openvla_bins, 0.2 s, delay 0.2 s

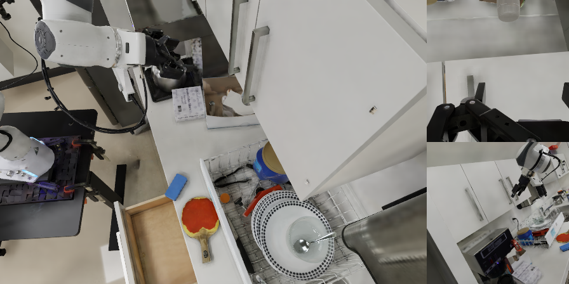R -78 -237 751, 71 -13 69, -44 -85 29, 88. Camera 1120, 0 -46 -89

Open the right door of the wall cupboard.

142 157 114 125 146 140 255
